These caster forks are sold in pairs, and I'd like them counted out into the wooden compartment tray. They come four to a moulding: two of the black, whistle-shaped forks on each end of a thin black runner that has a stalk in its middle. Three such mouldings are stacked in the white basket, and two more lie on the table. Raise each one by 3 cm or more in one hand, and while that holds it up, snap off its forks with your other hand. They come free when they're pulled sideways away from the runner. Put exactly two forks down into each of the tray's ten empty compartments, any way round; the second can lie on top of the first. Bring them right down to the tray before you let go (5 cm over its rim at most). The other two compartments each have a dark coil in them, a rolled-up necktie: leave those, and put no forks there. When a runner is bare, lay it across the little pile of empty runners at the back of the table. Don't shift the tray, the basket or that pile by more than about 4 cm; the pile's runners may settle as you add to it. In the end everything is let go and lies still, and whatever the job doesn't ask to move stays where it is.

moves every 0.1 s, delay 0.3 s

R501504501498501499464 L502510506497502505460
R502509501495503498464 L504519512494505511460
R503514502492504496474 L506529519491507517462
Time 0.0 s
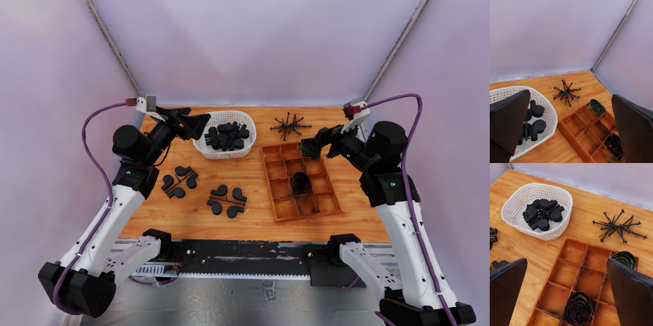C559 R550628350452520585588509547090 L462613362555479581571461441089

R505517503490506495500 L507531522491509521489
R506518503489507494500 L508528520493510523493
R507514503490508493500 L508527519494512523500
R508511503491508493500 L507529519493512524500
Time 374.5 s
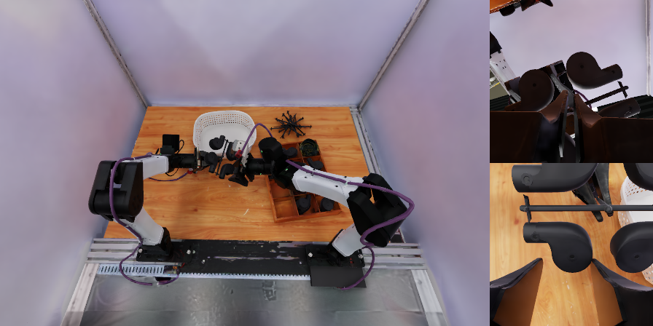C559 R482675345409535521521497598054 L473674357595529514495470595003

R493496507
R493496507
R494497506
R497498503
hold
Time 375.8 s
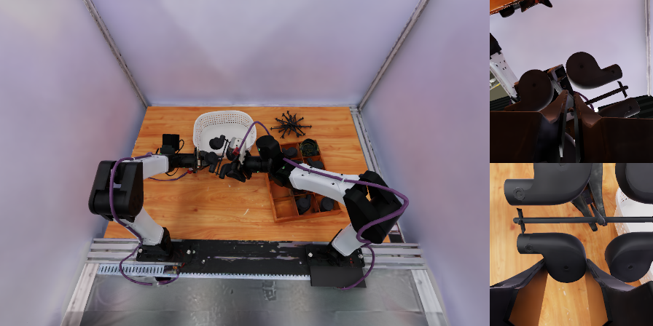C559 R480674347409534522522496597040 L473674357595529514495469595004

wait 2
R509510494
R519521489
R519522489
R527530483
R532538478496499497490 L498498501
R545542477494499491490 L497498501
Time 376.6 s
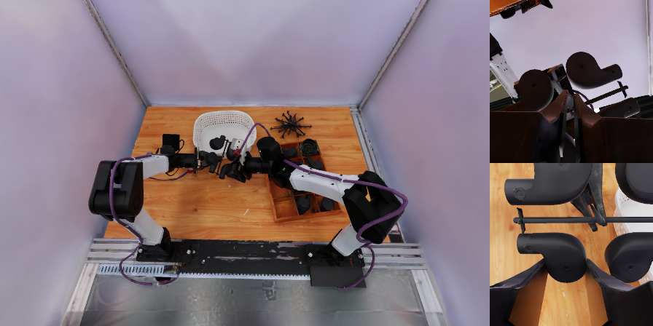C559 R481675346408531524523494597040 L474674357595529514496468595004

R554542476491498485490 L495498503
R547538477490497484490 L492498506498497499497
R546522482491496482490 L495498503
R547512486493496480490
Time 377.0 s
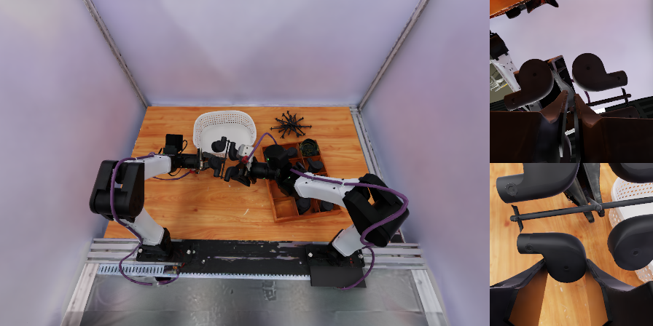C559 R487679345408529526525492596040 L475674356595529512498467594004

R541509488493496482490 L501499498
R544502491494497481490 L501499498
R547503489493496479490 L501499498
R541506488493496481490 L501499498
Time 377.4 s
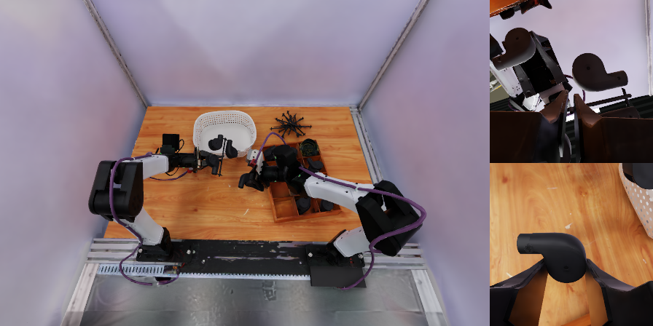C559 R499685342414546524524496597040 L473674357594529515495468595004

R547505489493497480490 L501500498
R551507487492497477490 L501500497
R545506488493498481490 L501500498
R547508489493498480490 L501501498
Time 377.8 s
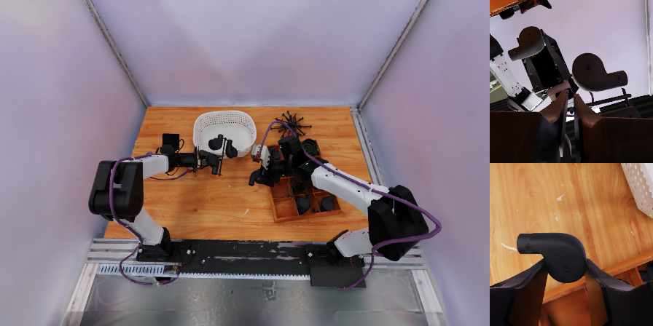C559 R509684344422559521523496597040 L473674358594529515495468594004

R546513486492498479490
R545514487491498480490
R537519488492498484490
R529525487492498487490
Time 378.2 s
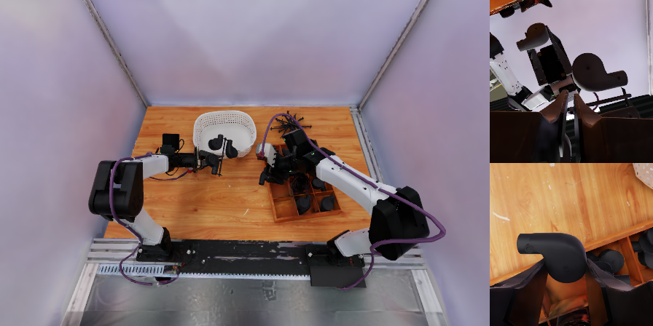C559 R519684344433572519522495597040 L473674357595529514495468595004

R523528486493498490490
R520527486493498492490
R519526486493499493490
R518525487493499493490
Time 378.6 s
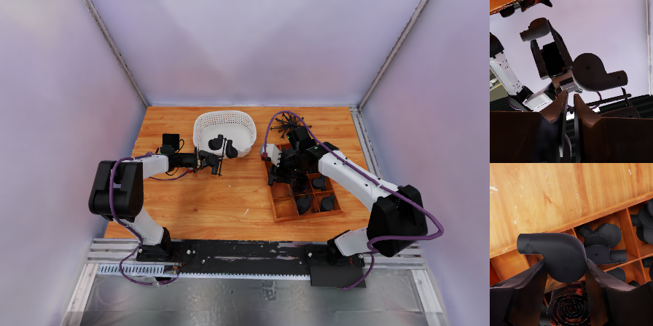C559 R527686344442580517521495598040 L473674357595529514495468595004

R516524487494499494490
R515523487494499494490
R516523487494499495490
R514520489495499496490
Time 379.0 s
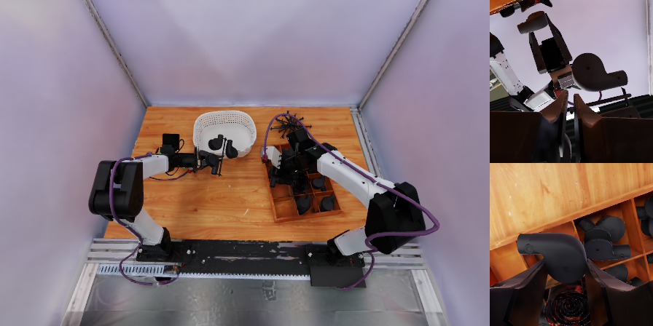C559 R529689344445582516520495598040 L473674357595529514495468595004

R513517489495499496490
R510515489495499497490
R510514489495499497490
R509513489495499497490
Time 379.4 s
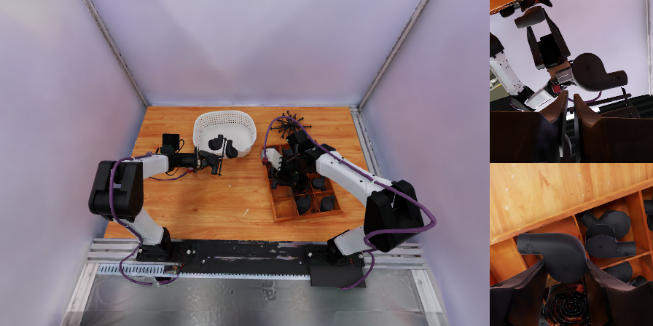C559 R531692344447584515520496598040 L473674357595529514495468595004

R509512489495499498490
R508511490496499498490
R506508491496500498490
R503504493
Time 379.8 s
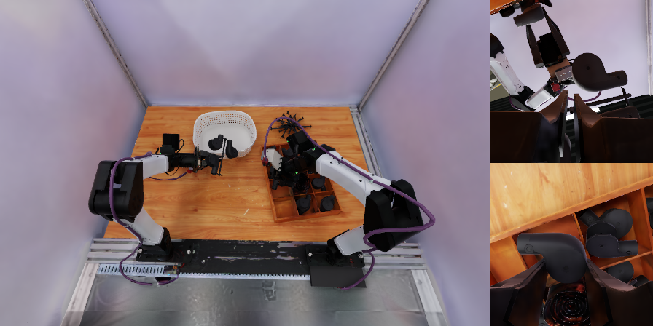C559 R531693343448584514520496598040 L473674357595529514495468595004

R501501495
R501500496
R500500497
hold
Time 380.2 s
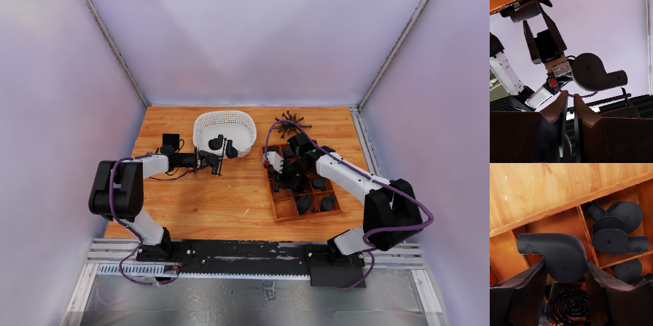C559 R533695342450586512520498598040 L473674357595529514495468595004

hold
hold
hold
hold
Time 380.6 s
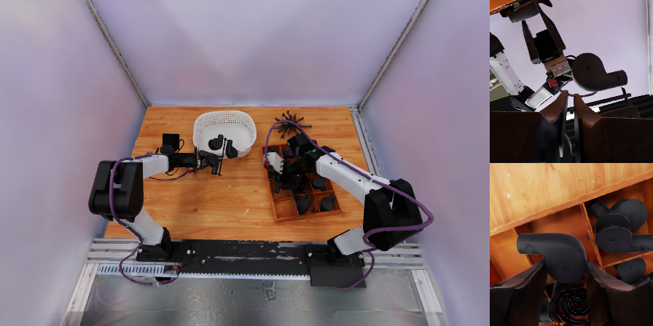C559 R533695341450586511520499598040 L473674357595529514495468595004

R499513501
R500526502
R500525503501500501514
R498515505502500501510
R496501510505500502510
R497497510505500503500
R497497508504500502500
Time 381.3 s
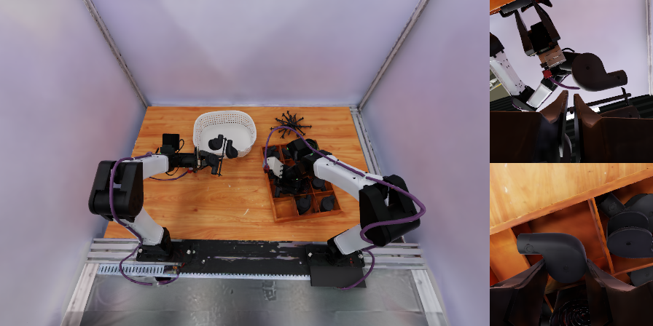C559 R534702339451587507520503598045 L473674357595529514495468595004

R498498507503500502500
R498481506503500502500
R498464504502500502500
R486447510504498509500
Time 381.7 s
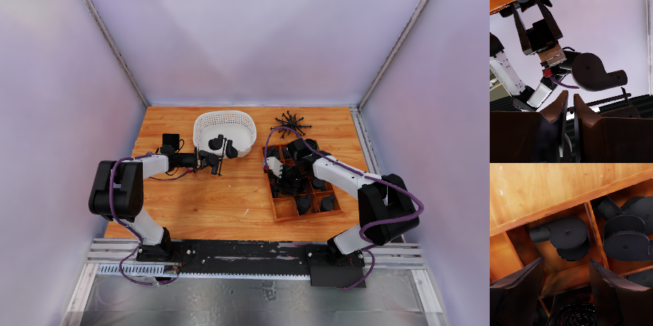C559 R534702340451587509520501598050 L473674357595529514495468595004

R474433517507497516500
R463437519509495522517
R458448517508494525517
R456458516507494526513
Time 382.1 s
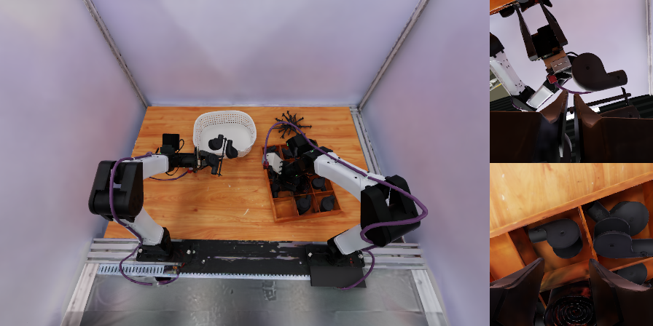C559 R532695343448585511519499598050 L473674357595529514495468595004

R453460520508494528500
R460464520508496524500
R458466522508495524500
R456468522508495524500
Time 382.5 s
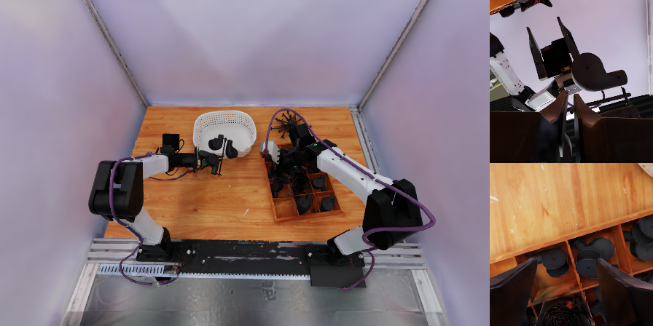C559 R522684348432572515516495599067 L473674357595529514495468595004

R460473519506495521500
R457474520507495521500
R452475519507495521500
R450477519507495521500
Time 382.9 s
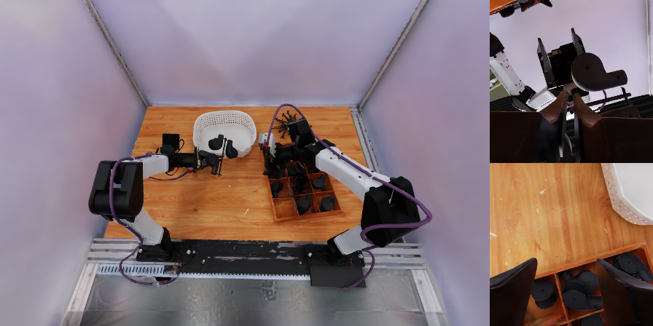C559 R513678354419556517515490598067 L473674357595529514495469595004

R451482516505496517500
R456485512504497512500
R461487509503498509500
R466485509504499507500
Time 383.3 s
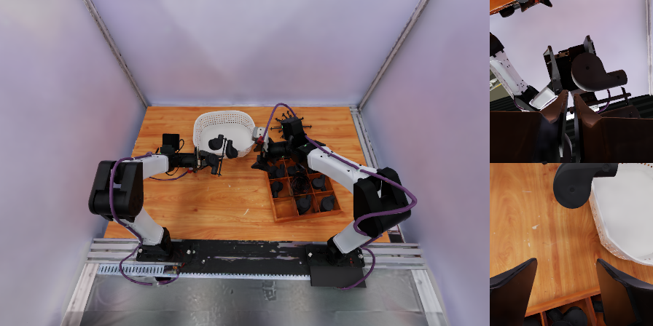C559 R502675360411542517513488598067 L473674357595529514495469595004

R474484510504500506500
R479484511504501504500
R481485510503501504500
R482486509503502503500
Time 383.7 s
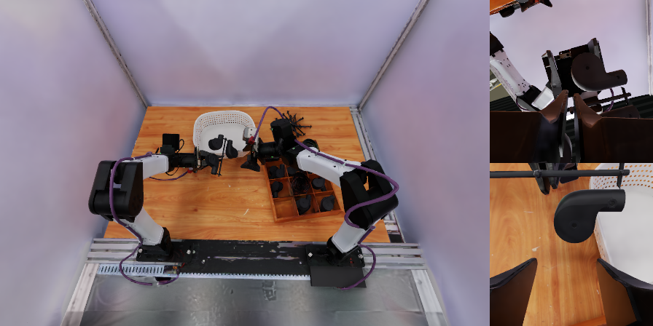C559 R492676361408536514511488599067 L473674357595529514495469595004

R482488507502502502500
R483488507502502502500
R483488507502501502500
R485489507502501502500
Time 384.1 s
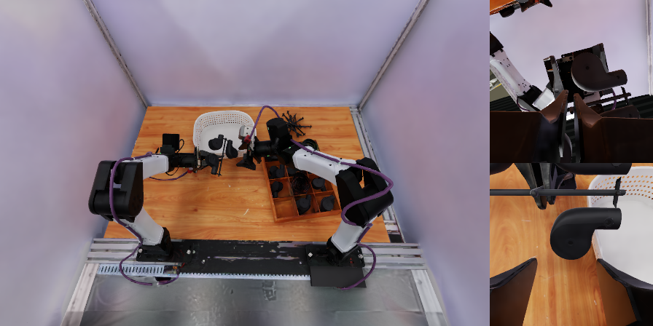C559 R489675362407534515511487599067 L473674357595529514495469595004

R488489506502502502500
R490489506502502502500
R492489506502502502500
R492489506502501502500
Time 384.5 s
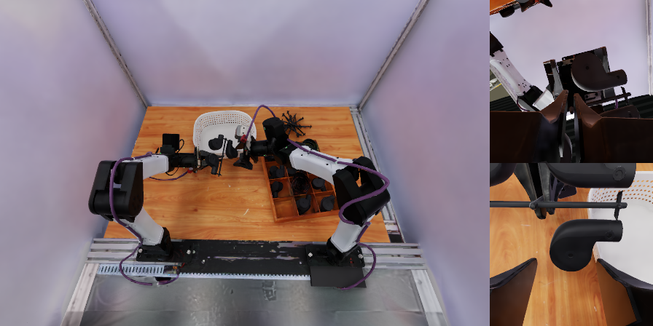C559 R486675362407534515511487599067 L473674357595529514495469595004

R492489506502501502500
R492489505502501502500
R494490504
R496494502
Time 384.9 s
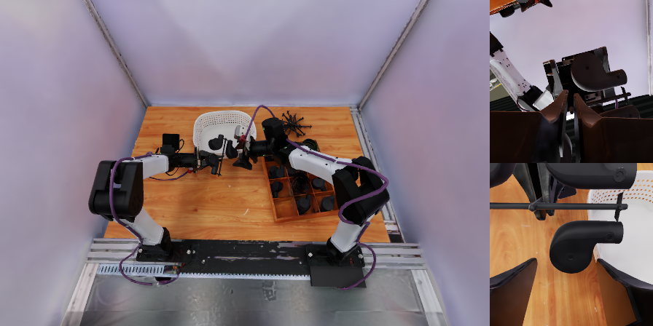C559 R485675362407535515511487598067 L473674357595529514495469595004

R498497502
hold
hold
hold
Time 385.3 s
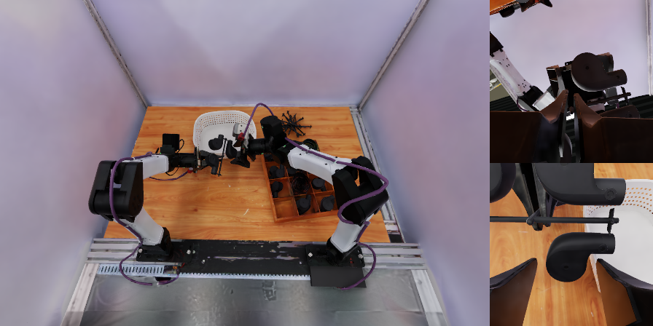C559 R484672363407533516512485598067 L473674357595529514495469595004

hold
R500501500500500500460
R500501499500500500460
R500501499500500500460
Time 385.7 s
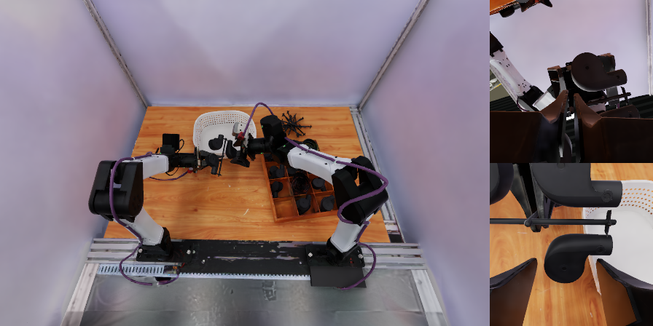C559 R483672364407533517512485598067 L473674357595529514495469595004

R501501500500500500460
R501501500500500500460
R500501500500500500460
R500501500
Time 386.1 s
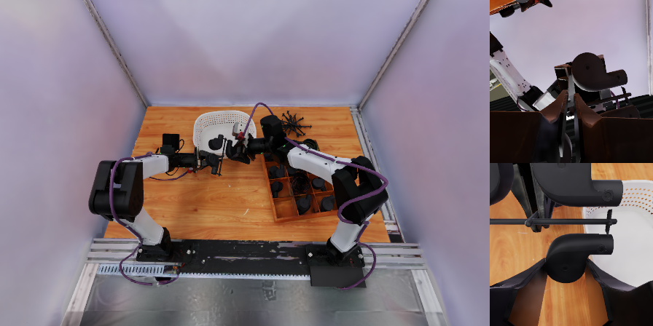C559 R483672364407533516512485598041 L473674357595529514495469595004

hold
R511510503
R522520507
R522521506
R529530508
R537537512498501498490
R547540507497500492490 L498498501
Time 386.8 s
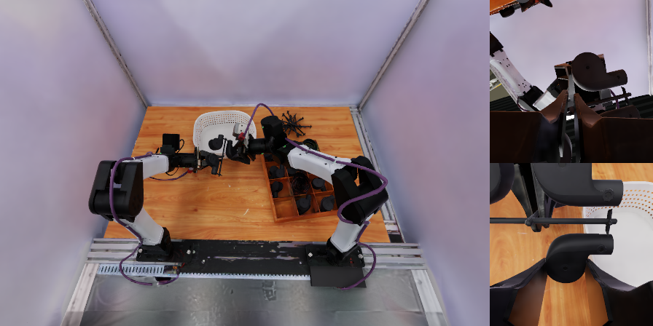C559 R484673364406531516511484598041 L474674357595529514496469595004

R556542503496500486490 L497498501
R561536495495499478490 L497498501
R552525478496492475490 L497498501
R542513464496486473490 L498498500
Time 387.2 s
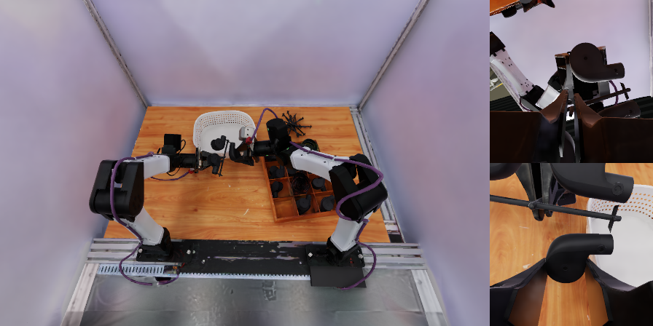C559 R489677365405529512507482598041 L474674357595529513496469595004

R539500460499484474490 L499498500
R542494458499484474490 L500498500
R543495455499484473490 L500498499
R544496454497484472490 L500498499
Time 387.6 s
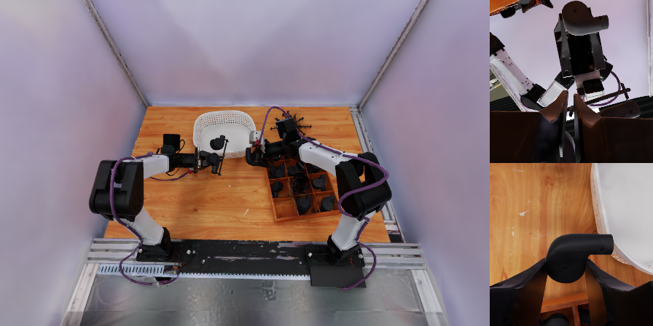C559 R503687364414550508501485599040 L474674357595529514496469595004

R545497454497484472490 L500498499
R547497454496484472490
R546497453496483473490
R545498453497483473490
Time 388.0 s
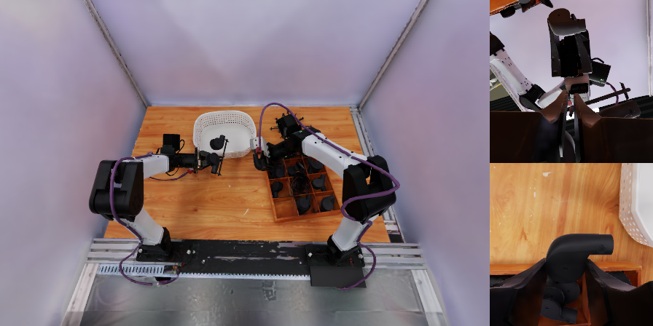C559 R513686357428569499485486598040 L474674357595529514496469595004

R543499456497484475490
R536497463497487480490
R529503469497491485490
R524508473496493488490
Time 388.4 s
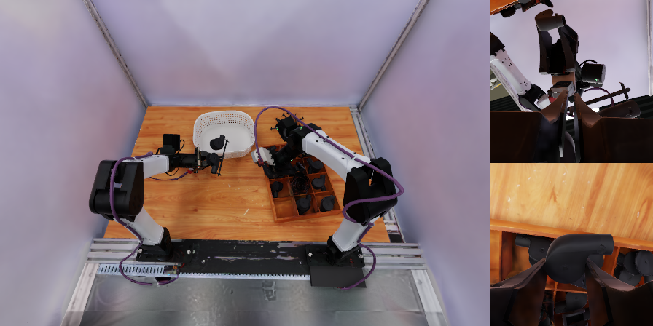C559 R523688348448584489469493595040 L474674357595529514496469595004

R520511474496494491490
R517510476496495493490
R514507479496496494490
R512505482497496496490
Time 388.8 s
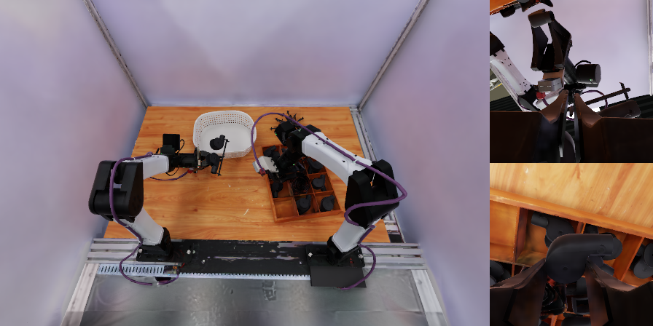C559 R529690344461591487461497592040 L474674357595529514496468595004

R510504483497496497490
R510505483497496497490
R510505482497496496490
R509503484497496497490
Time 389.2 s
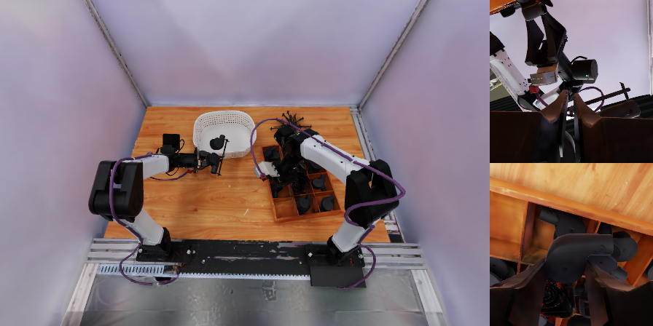C559 R531694342465592485460500591040 L474674357595529514496468595004

R508501484497497497490
R508499484496497498490
R508499483496497498490
R508499483496497498490
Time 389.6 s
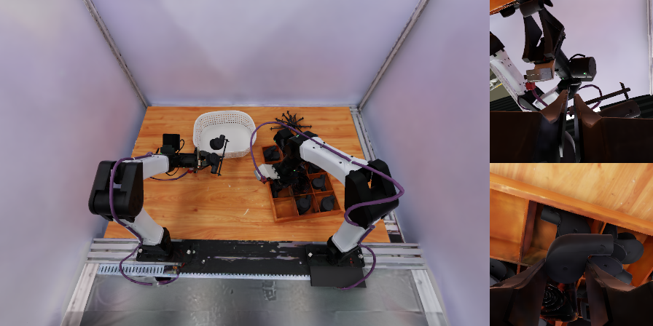C559 R532696342467593485458500591040 L474674357595529514496468595004

R508499483496498498490
R507499484496498498490
R505499487496499498490
R504499489496499499490
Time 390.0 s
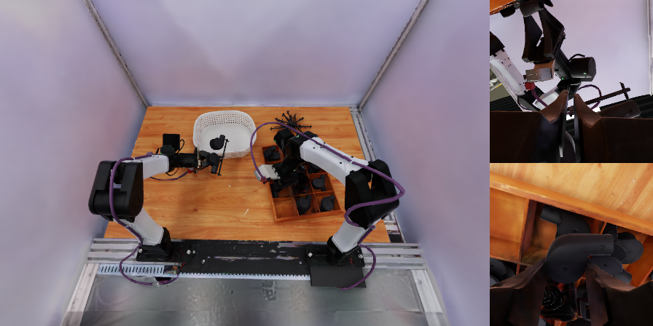C559 R532696341467593485458500591040 L474674357595529514496468595004

R503499492497500499490
R502499495
R500499498
hold
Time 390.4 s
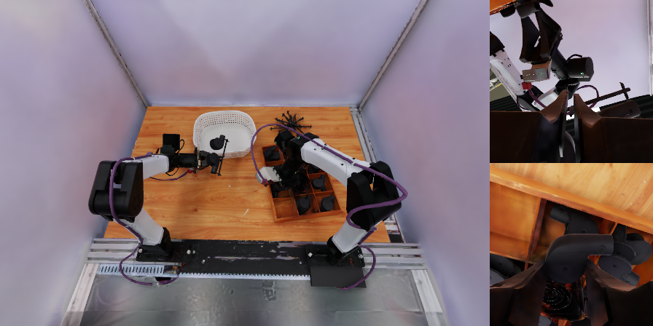C559 R534696339469593483456502590040 L474674357595529514496469595003

R498499502
R497499503
R497499503
R497499503
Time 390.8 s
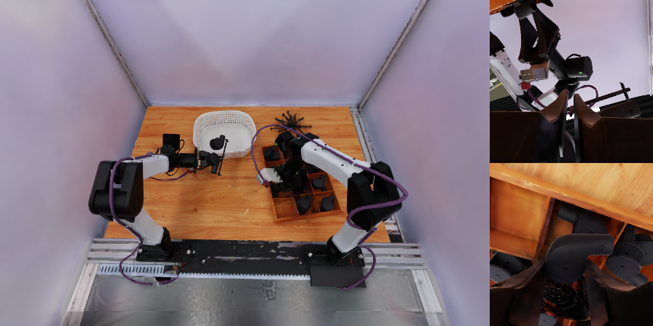C559 R534696337470593481456504590040 L474674357595529514496469595003

R497499503
R498499503
R498499503
R498499502
R498499502
R498500502
R499499502
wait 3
R498502504
R496504506
R497510506
R497516505
R498516503499500500514
R500516500498499499510
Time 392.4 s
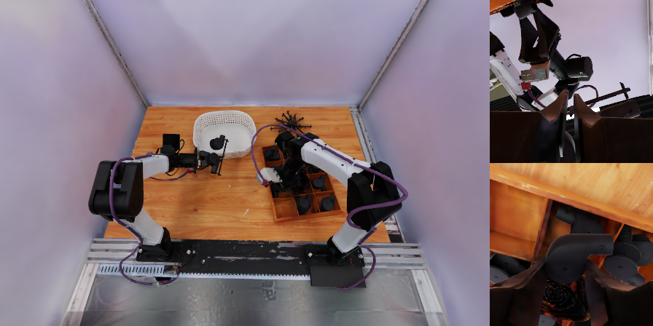C559 R534696338469593482456503590040 L474674357595529514496469595003

R502515496496499498510
R503514494495500498500
R504514493495499497500
R504514494496499498500
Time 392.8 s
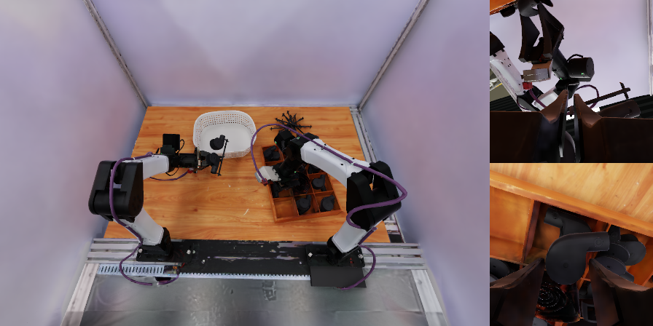C559 R532696340467593485456499590051 L474674357595529514496469595003

R502494494496500498500
R500472496
R484448500499504507500
R469433503500508513500
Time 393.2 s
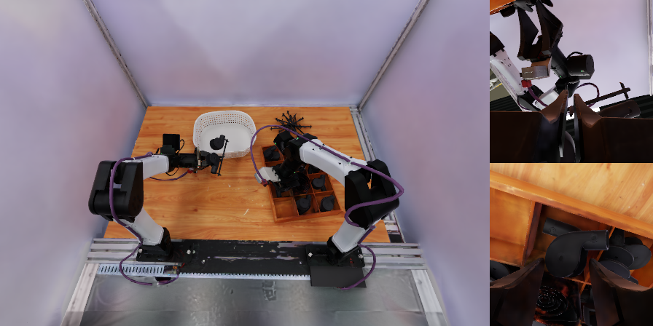C559 R533698340468593483456502590051 L474674357595529514496469595003

R456433500499512519500
R450434496498515523500
R447437496498516525500
R445438498498517526500
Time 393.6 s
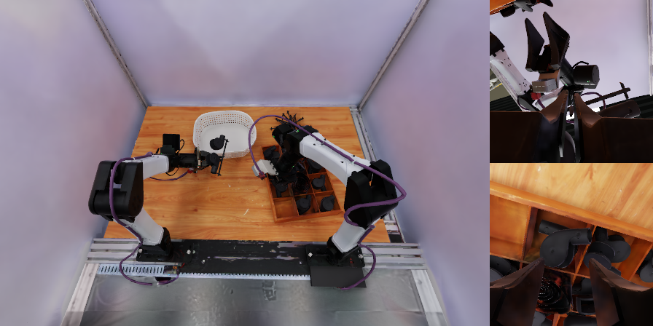C559 R527688342462591484459499591051 L474674357595529514496469595003

R442438504500518528500
R439437508502518529500
R438436510503519531500
R453446510504514524500
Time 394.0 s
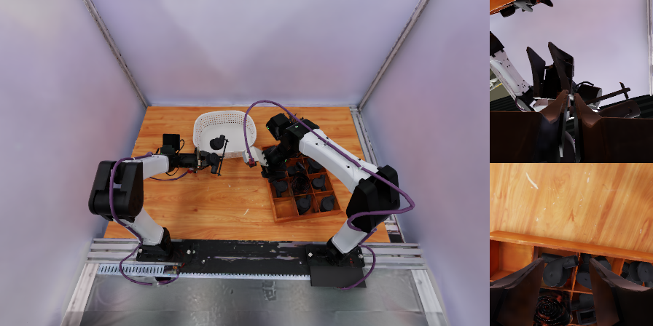C559 R513675341444582487473497596051 L474674357595529514496469595003

R453444511505514525500
R452446511504515526500
R444442512504517528500
R443443512505516528500
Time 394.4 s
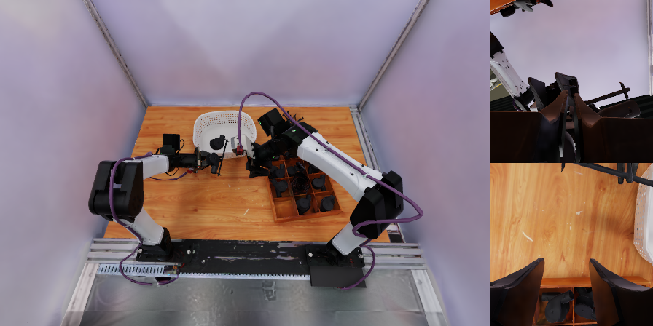C559 R498665342427568496489493599051 L474674357595529514496469595003

R449446514505516526500
R459452517506516523500
R469460518505514519500
R475469518505512516500
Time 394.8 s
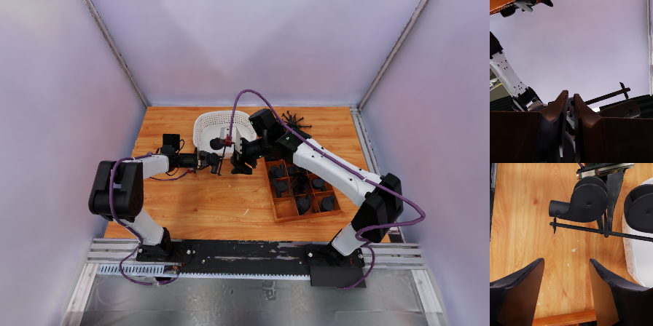C559 R483656342415553504501494600051 L474674357595529514496469595003

R478476517505510513500
R481484516505509510500
R482489514505508508500
R485491513504507507500
